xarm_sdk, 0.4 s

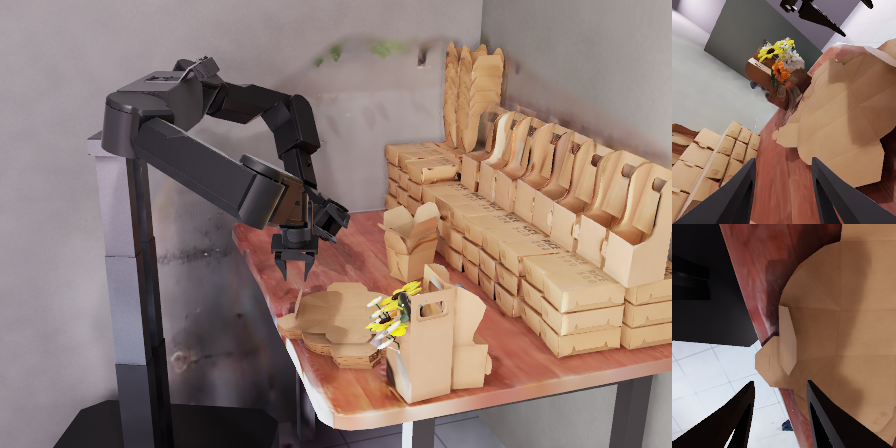R 307 -109 122, -3 17 -98, 100 9 -2, 40. L 381 114 144, 42 -90 -7, -57 -20 -80, 42. Camera 563 -1705 835, -10 93 -34, 99 10 0
right.set_servo_cartesian([306.8, -108.6, 122.1, -178.9, -10.0, 95.2])
right.set_gripper_position(342)
left.set_servo_cartesian([380.7, 113.7, 143.9, -95.1, -36.5, -152.0])
left.set_gripper_position(359)

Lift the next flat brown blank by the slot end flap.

right.set_servo_cartesian([307.3, -108.3, 122.7, -179.0, -10.0, 95.3])
left.set_servo_cartesian([380.7, 112.9, 140.0, -99.2, -33.4, -153.5])
left.set_gripper_position(372)
